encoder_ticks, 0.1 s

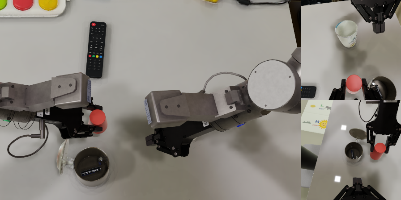R joints 98 62 -96 -114 50 31 59, 332 -84 198, -8 61 -79, 99 14 0, 0. L joints -76 55 85 -109 -50 26 -41, 390 16 153, 5 -76 -65, -100 1 -9, 33. Camera 157 6 861, 35 -13 -93, -5 -99 12
3165,2757,955,751,2615,2398,2724,0,1183,2672,3011,806,1484,2342,1581,33

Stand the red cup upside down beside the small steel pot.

3168,2757,952,751,2617,2397,2723,0,1223,2608,3014,891,1449,2376,1659,21
